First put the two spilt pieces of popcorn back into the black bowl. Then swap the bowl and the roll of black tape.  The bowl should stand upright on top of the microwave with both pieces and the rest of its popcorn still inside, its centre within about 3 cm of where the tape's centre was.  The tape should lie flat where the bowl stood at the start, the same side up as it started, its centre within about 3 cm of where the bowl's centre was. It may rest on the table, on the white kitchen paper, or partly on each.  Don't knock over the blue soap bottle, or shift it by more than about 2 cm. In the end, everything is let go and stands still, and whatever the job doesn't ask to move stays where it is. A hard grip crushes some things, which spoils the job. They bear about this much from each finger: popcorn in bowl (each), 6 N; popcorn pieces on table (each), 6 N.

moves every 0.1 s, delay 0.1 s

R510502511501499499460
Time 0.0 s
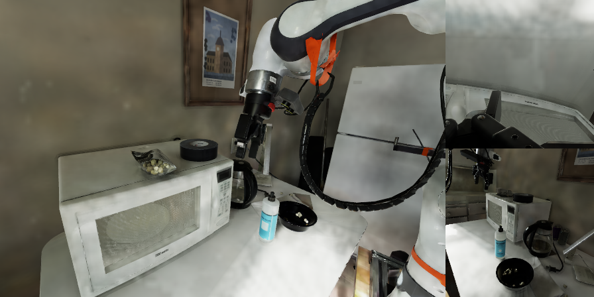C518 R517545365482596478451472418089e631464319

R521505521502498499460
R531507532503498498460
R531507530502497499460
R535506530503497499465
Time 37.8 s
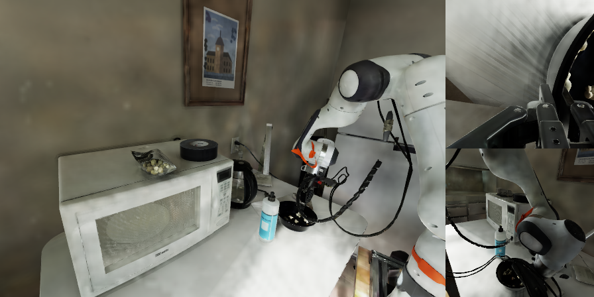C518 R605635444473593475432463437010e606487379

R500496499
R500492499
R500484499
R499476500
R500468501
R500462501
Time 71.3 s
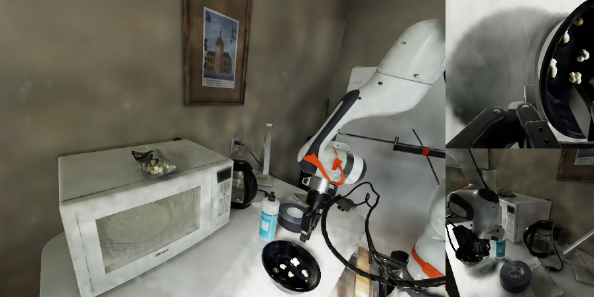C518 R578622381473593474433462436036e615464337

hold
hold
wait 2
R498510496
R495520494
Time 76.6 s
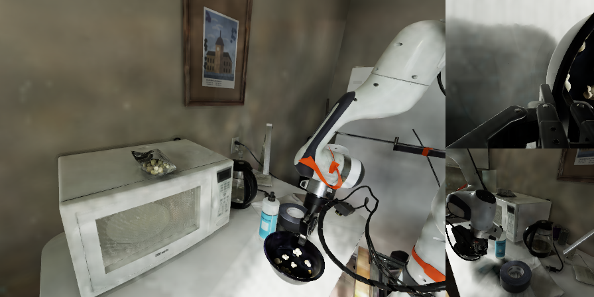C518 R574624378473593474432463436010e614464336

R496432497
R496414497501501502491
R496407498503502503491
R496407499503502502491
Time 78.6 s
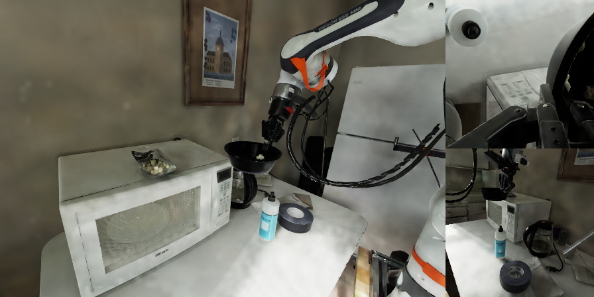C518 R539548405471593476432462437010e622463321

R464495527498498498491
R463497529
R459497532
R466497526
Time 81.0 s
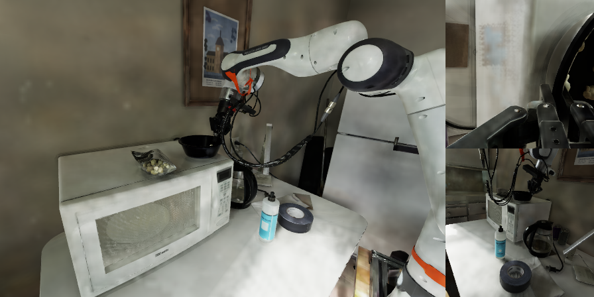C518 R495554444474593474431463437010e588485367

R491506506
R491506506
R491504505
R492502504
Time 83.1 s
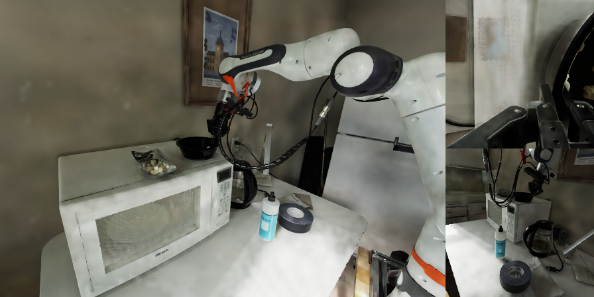C518 R492557446473593474432462437015e586488370

R501500498500500500521
R501500498500500500511
R501500498
R501500498
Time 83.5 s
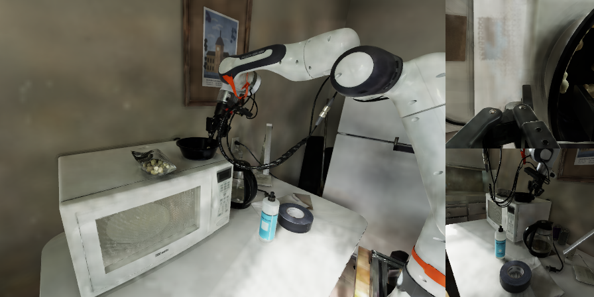C518 R492557446473593474432462437041e586488370

R501500498
R501500498
R501500498
hold
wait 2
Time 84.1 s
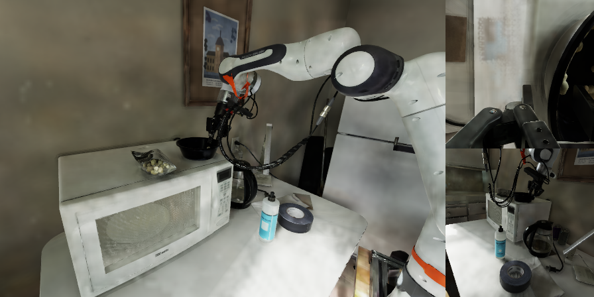C518 R492557446473593474432462437040e586487370

R504487504
R507473508
R511461511
R515453513
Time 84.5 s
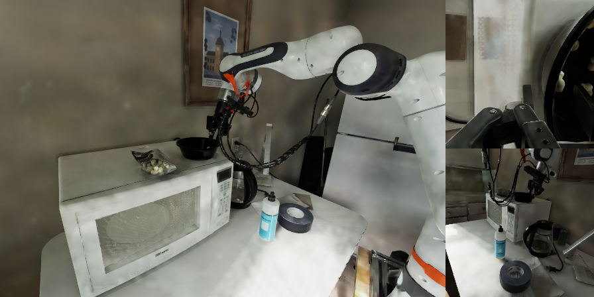C518 R493553446472593475432463437040e587486369

R522449508
R526448501
R531448491498500499540
R534447482498500499540
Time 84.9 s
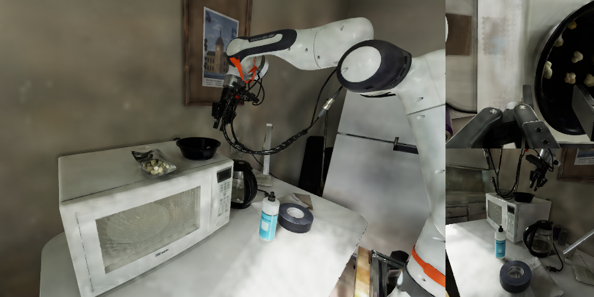C518 R499539447472593476433463436041e590484368

R526462484498500499540
R517478488498501499538
R509494493498501499529
R505503497497501498519
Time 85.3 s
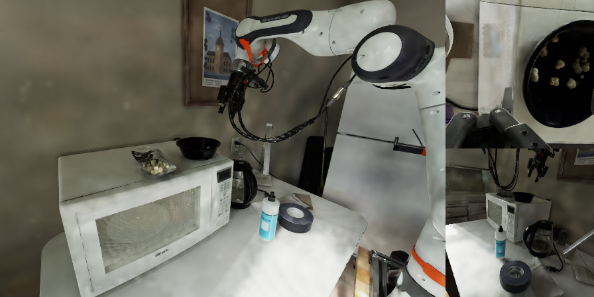C518 R505527443472593477433463435074e594479364

R503505499497501499510
R503504500497501499500
R502502501
hold
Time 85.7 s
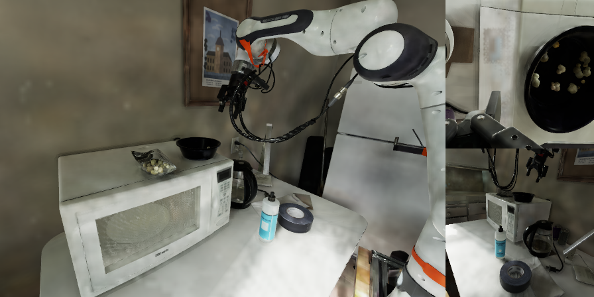C518 R506528442473593475433463436089e594479363

R498499501
R497498501
R496497501
R497497502
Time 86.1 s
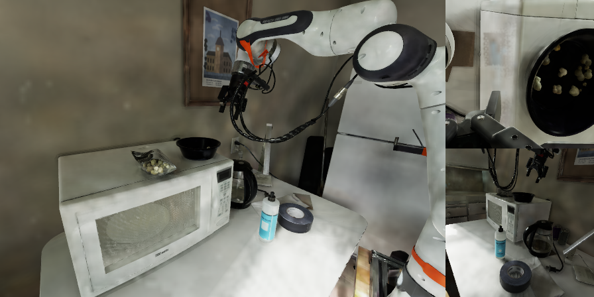C518 R506528442473593474432463437089e594479364

R498498502
R498499502
hold
hold
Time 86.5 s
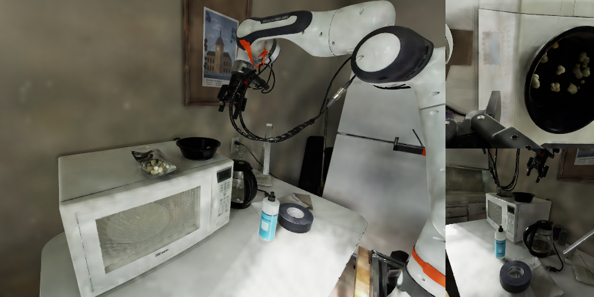C518 R506528443473593474432462437089e594480364

hold
hold
hold
hold
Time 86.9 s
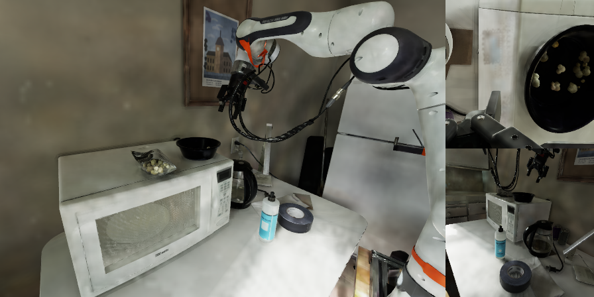C518 R506528443473593474432462437089e593480365

hold
hold
hold
hold
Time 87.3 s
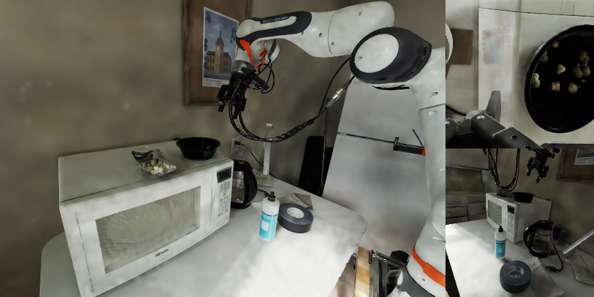C518 R506528443473593474432462437089e593480365

hold
hold
hold
hold
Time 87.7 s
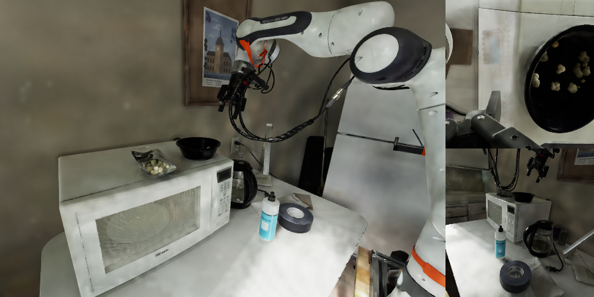C518 R506528443473593474432462437089e593480365

hold
hold
hold
hold
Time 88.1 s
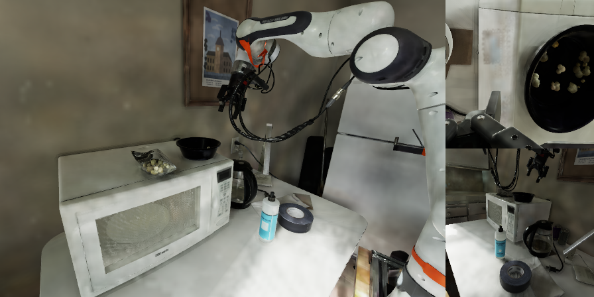C518 R506528443473593474432462437089e593480365

done
